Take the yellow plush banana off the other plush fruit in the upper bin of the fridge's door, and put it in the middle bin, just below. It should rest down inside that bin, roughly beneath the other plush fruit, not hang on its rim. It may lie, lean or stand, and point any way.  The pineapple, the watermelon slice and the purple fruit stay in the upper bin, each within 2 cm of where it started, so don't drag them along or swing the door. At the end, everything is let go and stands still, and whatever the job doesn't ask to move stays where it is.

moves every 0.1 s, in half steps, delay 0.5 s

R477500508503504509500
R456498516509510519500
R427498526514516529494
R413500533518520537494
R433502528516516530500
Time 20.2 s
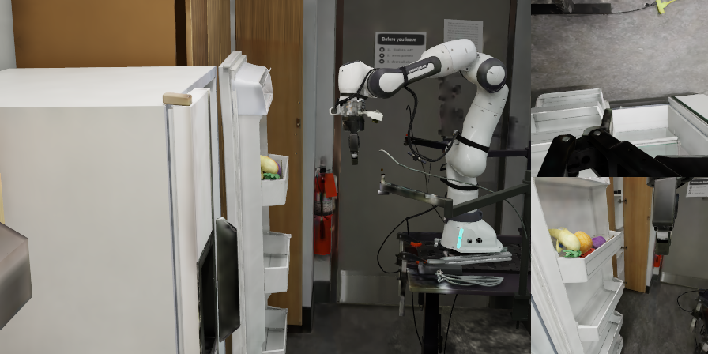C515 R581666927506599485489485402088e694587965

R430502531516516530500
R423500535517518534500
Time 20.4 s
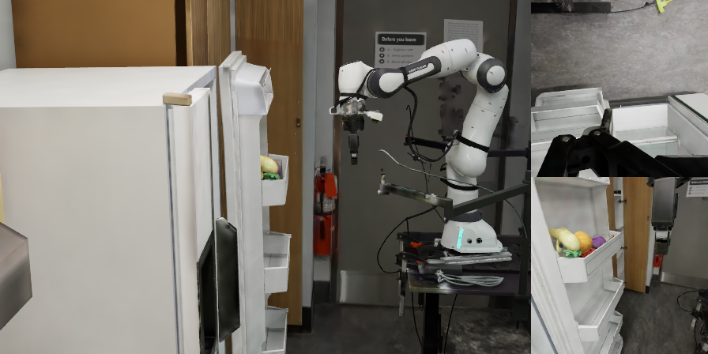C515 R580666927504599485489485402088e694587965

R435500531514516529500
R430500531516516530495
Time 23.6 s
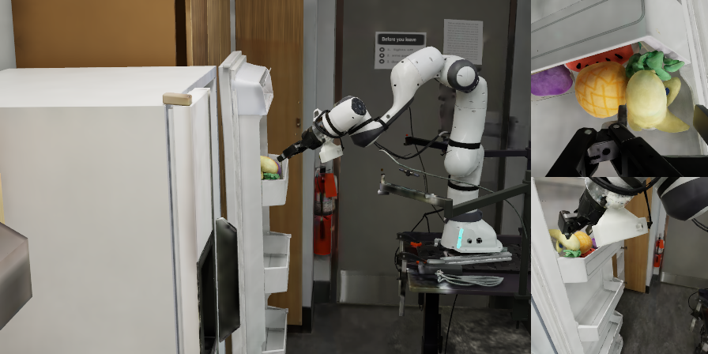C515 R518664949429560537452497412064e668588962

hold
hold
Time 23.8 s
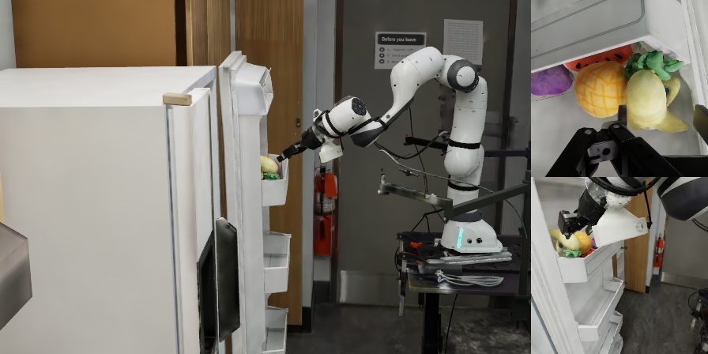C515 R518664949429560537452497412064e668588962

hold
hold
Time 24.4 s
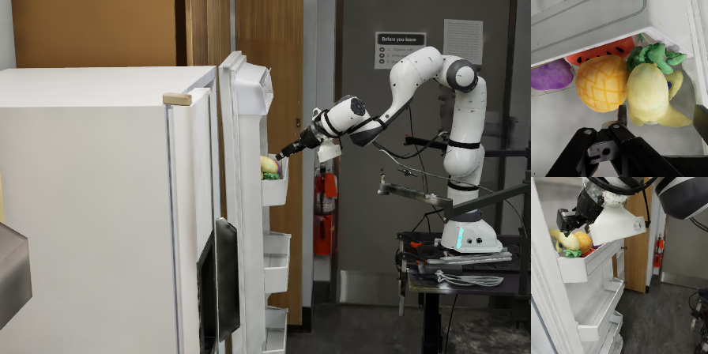C515 R517663949429559538451497413064e668588962

R445554523
R443550523
R446546520
R461530511
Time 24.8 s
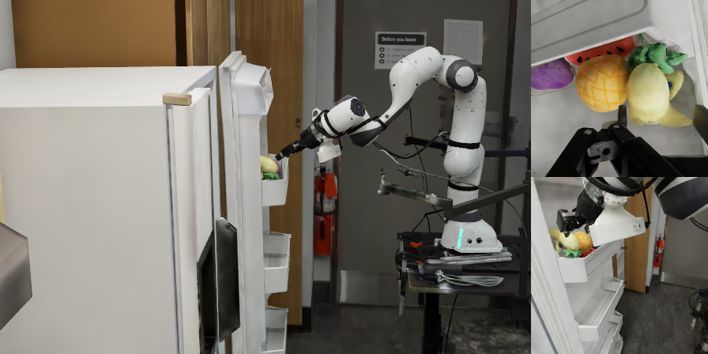C515 R517663950428558539451497413064e667588962

R475518505
R488506499499500498460
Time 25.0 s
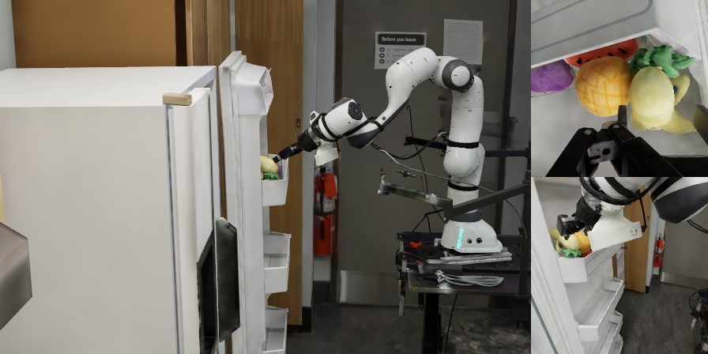C515 R514667952428557539451498413064e663589965

R497500497500500500460
R501500496501500498460
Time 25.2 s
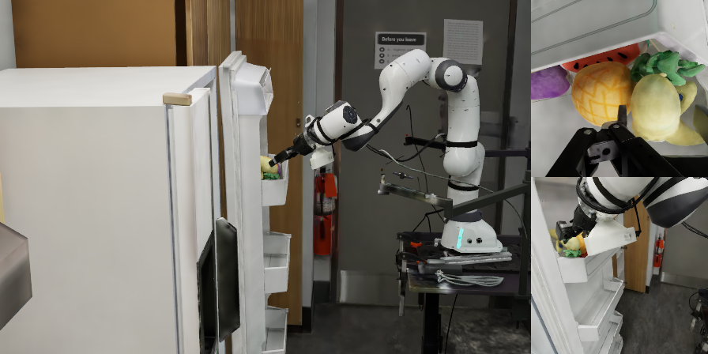C515 R511669954428558539451498413064e659590967

R503502497501500498460
R503502497501500498460
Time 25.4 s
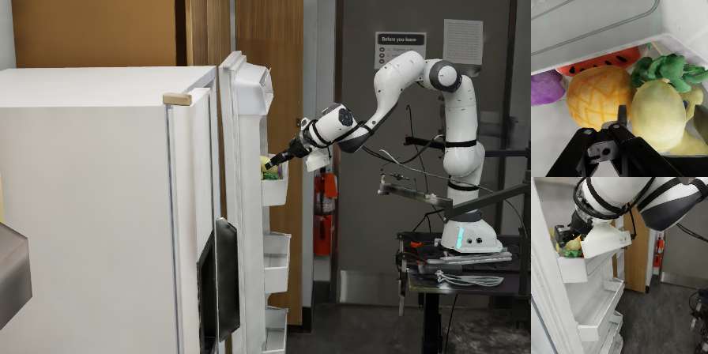C515 R508672955429558539451497413064e655592970

R503502497501500498460
R503502497501500498460
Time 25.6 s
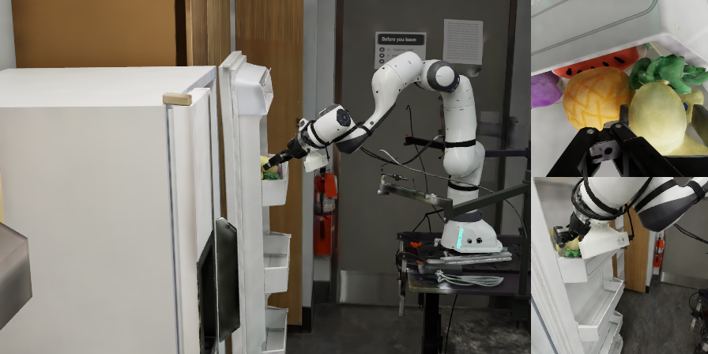C515 R506673956429559538451497413056e653593970

hold
hold
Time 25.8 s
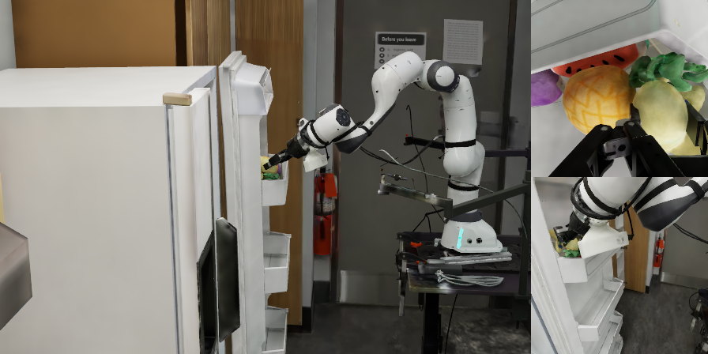C515 R506673956429559538450497413043e653593971

hold
hold
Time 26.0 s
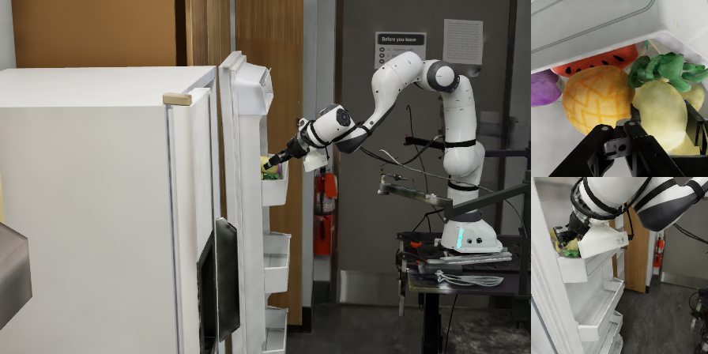C515 R506673955429558539450497413043e653593970

R501486502
R503470505
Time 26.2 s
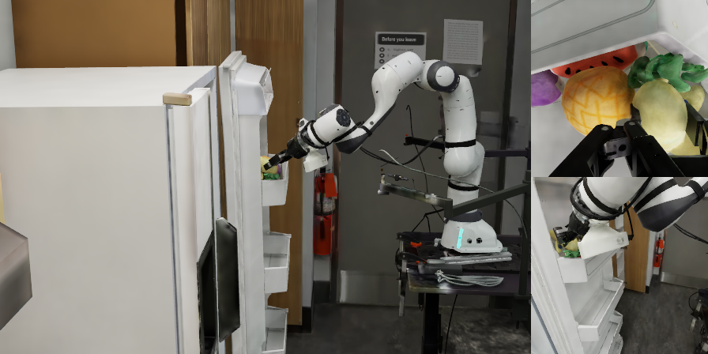C515 R506673955429558539451497413043e653593970

R508446509
R516426511
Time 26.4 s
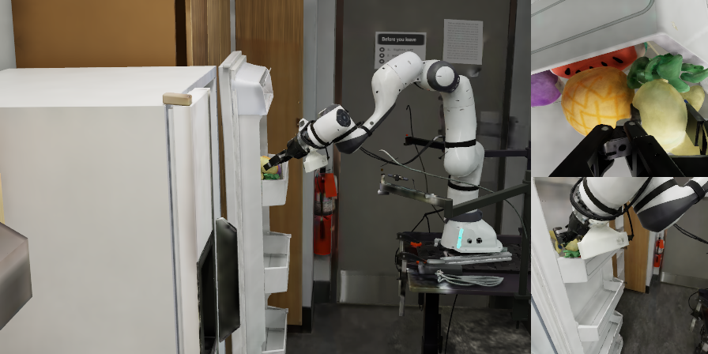C515 R506673955429558539451497413043e653593970

R527416514
R535414515
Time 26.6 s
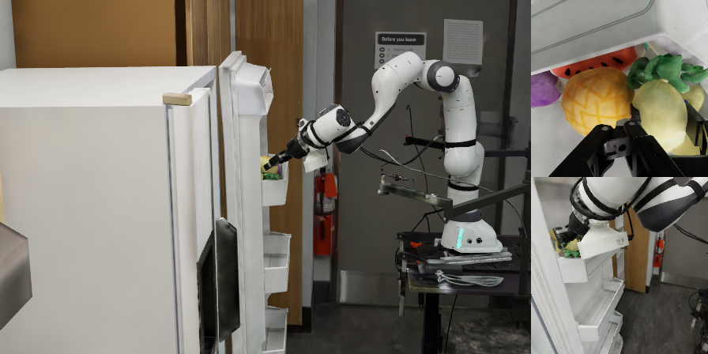C515 R506673955429559539450497413043e653593970

R531438514
R526464512
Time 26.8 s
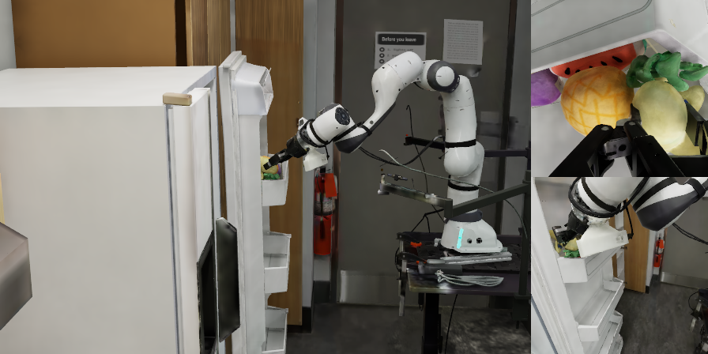C515 R506673955429560538450497413043e653593970

R519490512
R516502511
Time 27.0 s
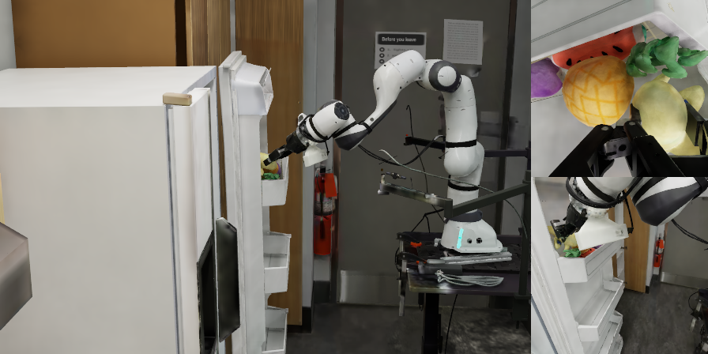C515 R506669955430560538450497414043e654592969

R512504510
R510502509
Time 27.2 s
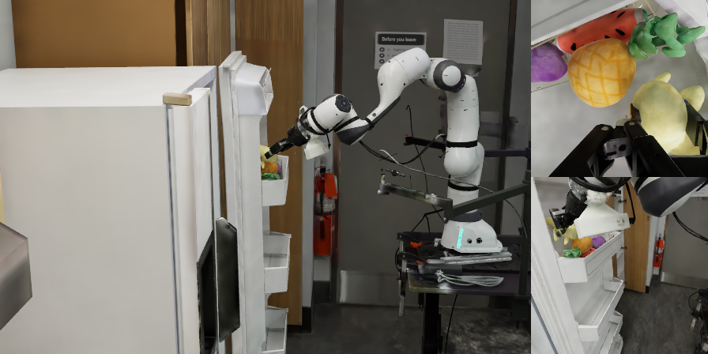C515 R507661955430560539449497414043e659591967

R510498507
R509496505
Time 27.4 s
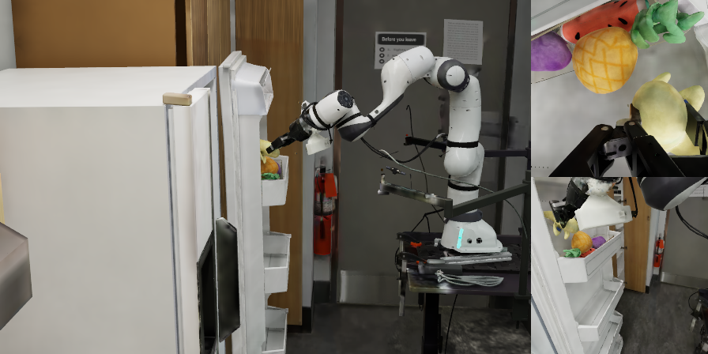C515 R508658956430559540449498414043e661590966

R506496500
R503498497
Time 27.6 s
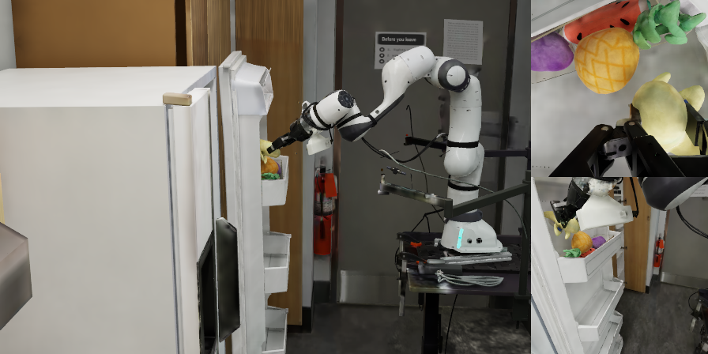C515 R509658956430559540449498414043e662590966

R501500496
hold
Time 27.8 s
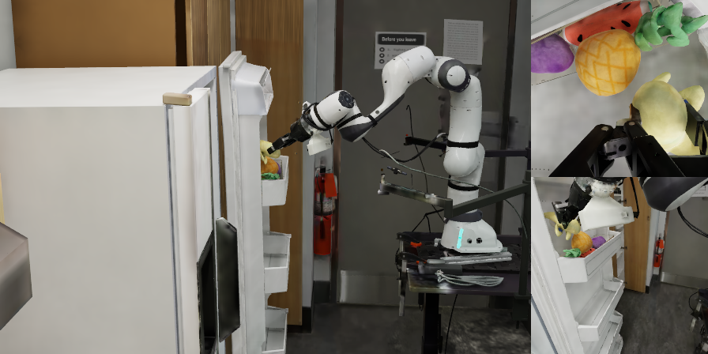C515 R509659957430559539450497413043e662589966

hold
hold
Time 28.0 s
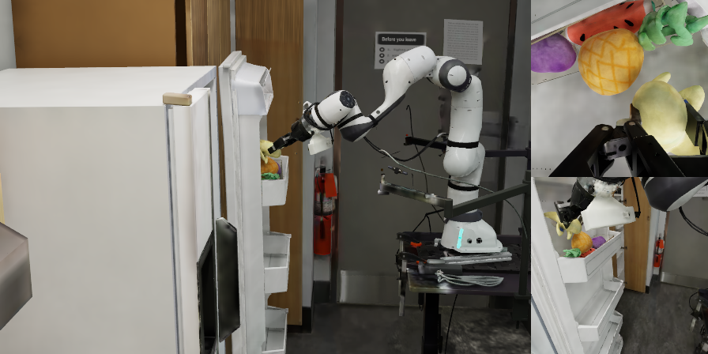C515 R510658957429559539450497413043e663589966

hold
hold
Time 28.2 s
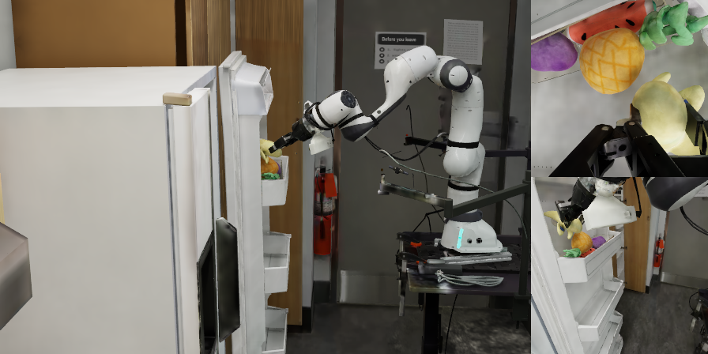C515 R510658957429559539451498413043e664589965

hold
hold
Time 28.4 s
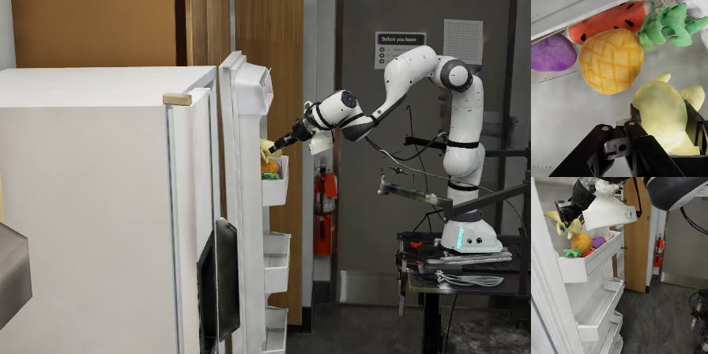C515 R511658957429559539451498413043e664589965

hold
hold
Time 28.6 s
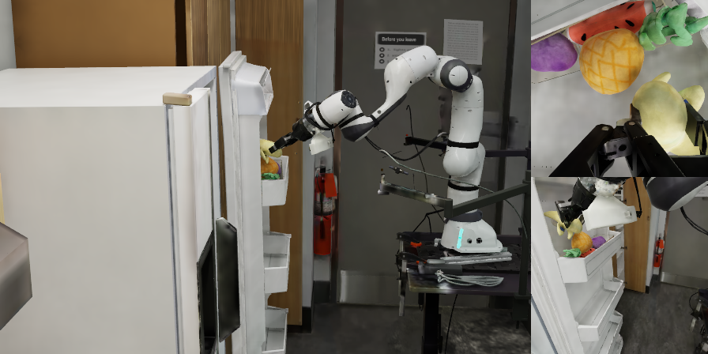C515 R511658957429559539451498413043e664589965

R525500505497496497490
R554500514496492493490
R556496516498492493490
R576488527502492494490
R592486527502490492490
R606488529503488490490
R591488525504490495490
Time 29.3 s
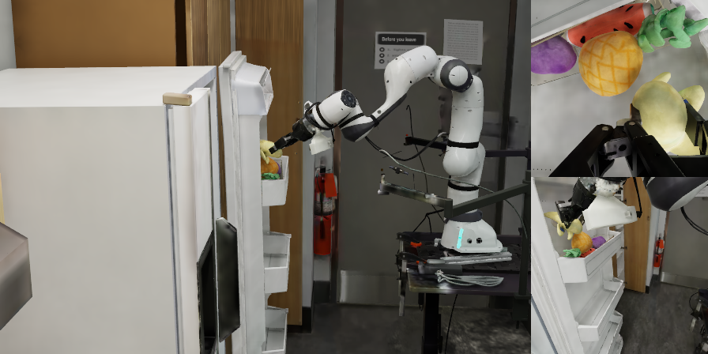C515 R511659957429561537451497413043e665589965

R594488522502490494490
R599492519500488492490
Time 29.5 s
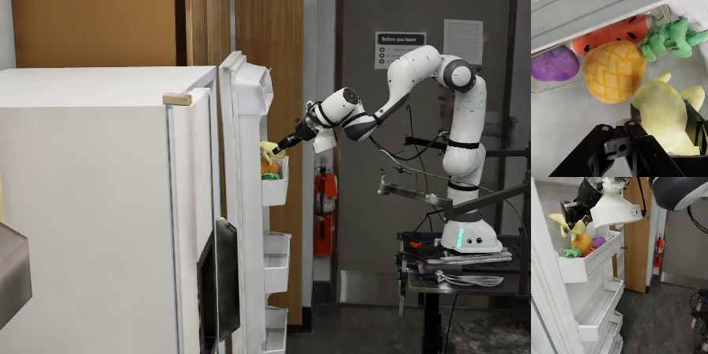C515 R514659957430563534453496412042e668588963

R606496521499484489490
R589496516500486492490
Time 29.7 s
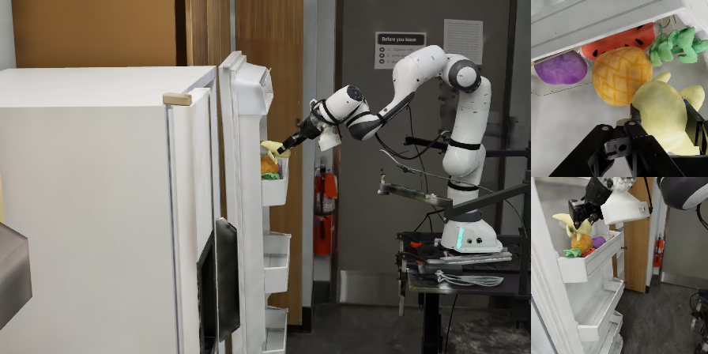C515 R519659959431565532456497410043e673588961

R589510516500484492490
R590528514499482489490
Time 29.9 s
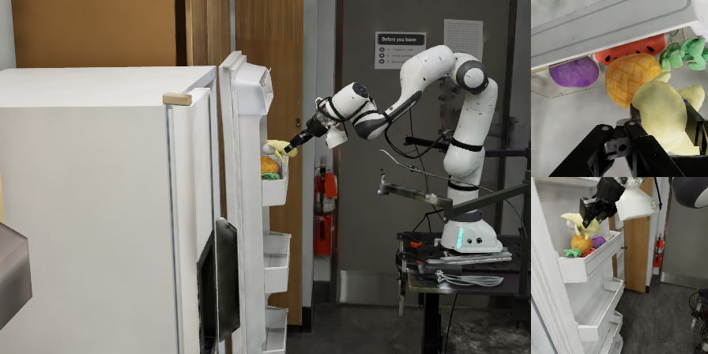C515 R525659961432567530458498409043e680587959

R594542515498478487490
R574534510497482491490
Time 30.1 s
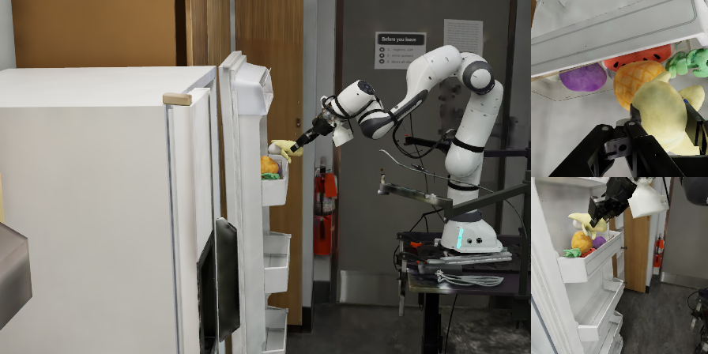C515 R531658963433569528460498408042e686587958

R559550505497482491490
R545566503498480491490
